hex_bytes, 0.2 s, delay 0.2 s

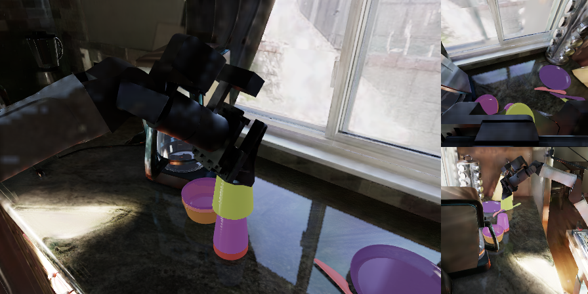R 28 269 403, 66 59 46, 57 1 -82, 59. Camera 480, 0 47 88, 100 0 0

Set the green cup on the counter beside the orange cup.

6558AE8B77C781583C461
